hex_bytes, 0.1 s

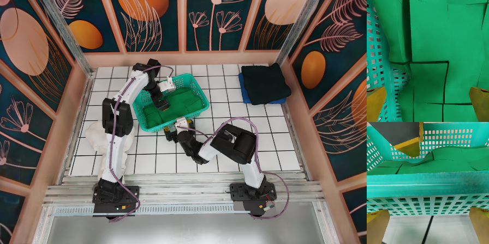R -39 894 487, -37 29 88, 92 1 39, 93. L -116 858 614, 29 96 5, 39 -7 -92, 93. Camera 946, -1 87 49, 100 1 0

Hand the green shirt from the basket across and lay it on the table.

800800800800800800000800800800800800800000
